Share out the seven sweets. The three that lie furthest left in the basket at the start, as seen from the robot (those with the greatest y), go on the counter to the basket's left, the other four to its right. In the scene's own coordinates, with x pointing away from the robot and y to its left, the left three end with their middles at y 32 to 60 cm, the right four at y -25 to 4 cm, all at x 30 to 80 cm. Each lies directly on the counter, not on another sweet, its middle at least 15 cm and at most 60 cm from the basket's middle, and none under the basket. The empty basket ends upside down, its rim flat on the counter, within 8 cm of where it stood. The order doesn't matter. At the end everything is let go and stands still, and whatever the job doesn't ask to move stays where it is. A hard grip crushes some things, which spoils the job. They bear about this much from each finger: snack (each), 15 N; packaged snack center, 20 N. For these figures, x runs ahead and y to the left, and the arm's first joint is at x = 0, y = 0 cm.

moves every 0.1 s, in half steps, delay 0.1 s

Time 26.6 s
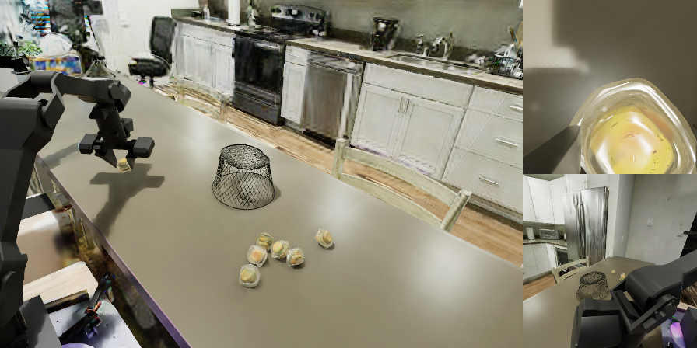C529 R408620460499596528600501498040

R495530510
R499514504500500500515
R503506501500500500515
R502500499500500500508
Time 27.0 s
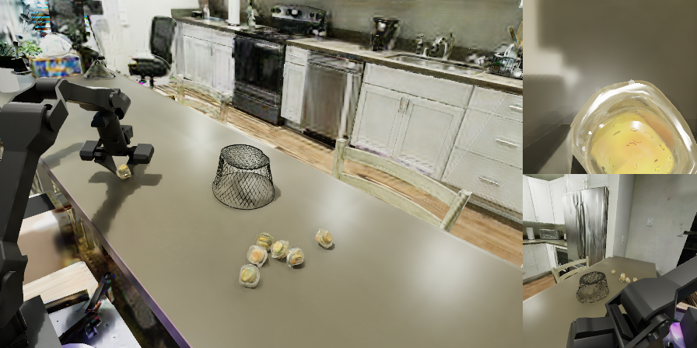C529 R408623461499596527600501498057

hold
hold
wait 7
R502484495
R502470489
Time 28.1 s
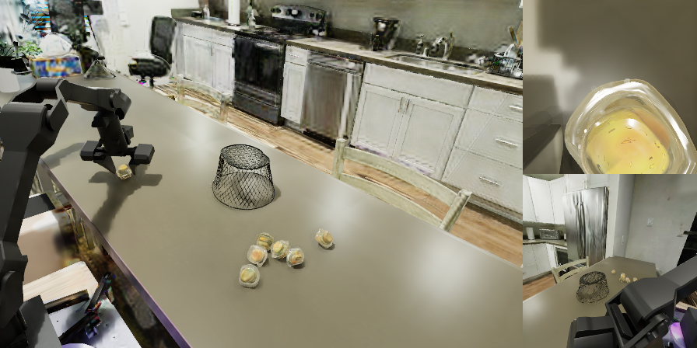C529 R408622460499596527600501498055

R520450467500504500500
R539440450500508500500
R570446428497516499500
R586454414496520499500
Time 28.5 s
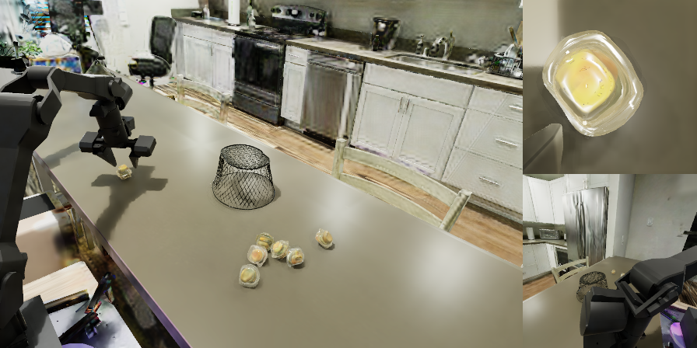C529 R415611452501596527600501492055

R597468403494524500500
R599476403496524499500
R601484402494526500500
R601490402494528500500
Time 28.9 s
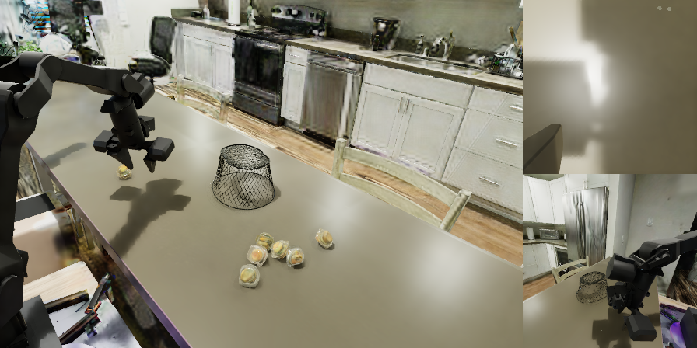C529 R435605432505597523597500476055

R599492403494532502500
R601494402494534502500
R601496402494534502500
R601498402496536501500
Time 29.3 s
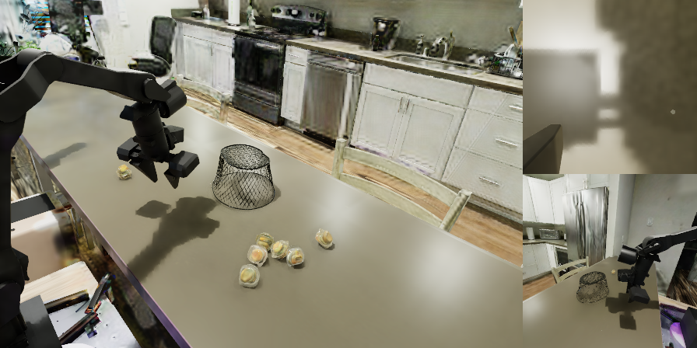C529 R455603412509598518589500454055

R600500400496538501500
R600500400494538502500
R600502400495538504500
R600506400497538503500
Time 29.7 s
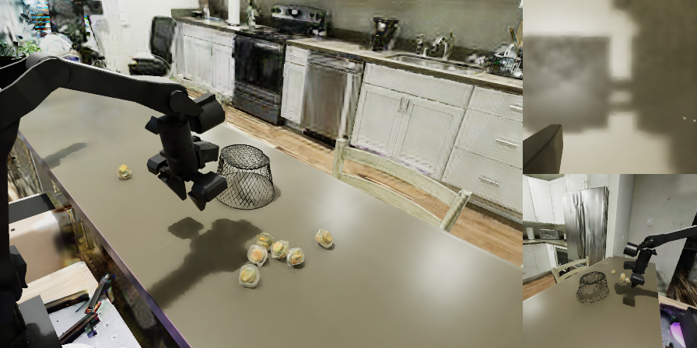C529 R476603390512599511571500430055

R601508402497538503500
R598510401497538503500
R586512414499532503500
R575512426499526503500
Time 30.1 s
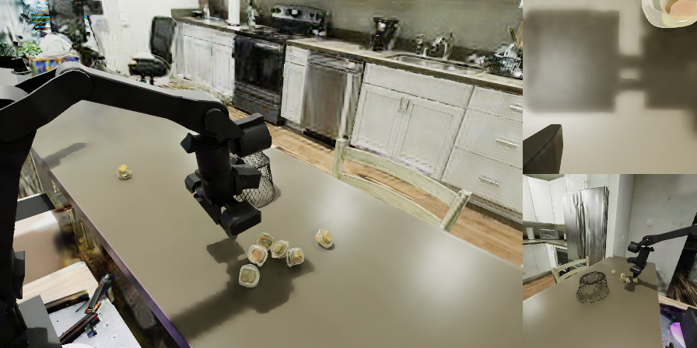C529 R493605373512599507553500415055

R552512449498518501500
R536508466500514500500
R516504486
R505500496
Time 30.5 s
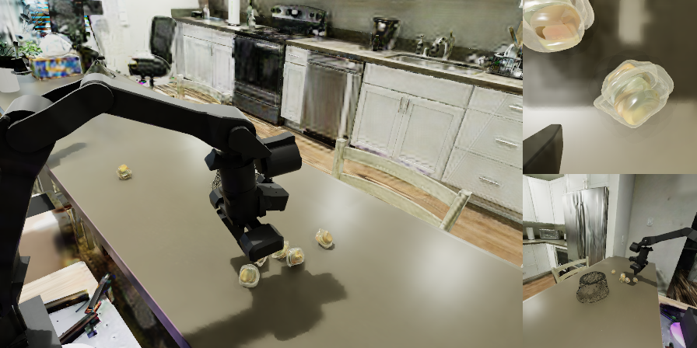C529 R500607365512599505545499411055

hold
hold
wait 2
R497516499
R496532495
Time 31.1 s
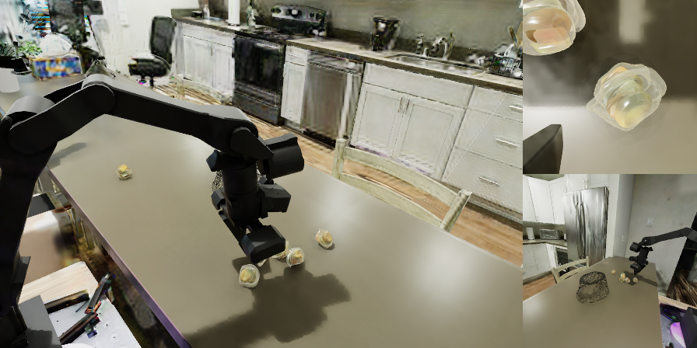C529 R500607365512599505545499411055

R499552496
R501560497
R504560499
R505552502
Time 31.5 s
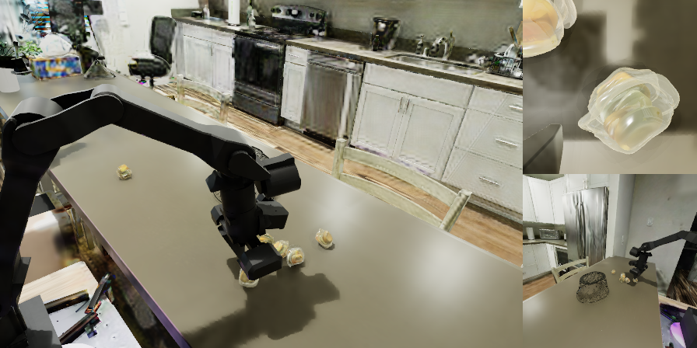C529 R500619365512599505545500411055

R505536502
R503522501
R500510500500500500495
R500504500500500500495
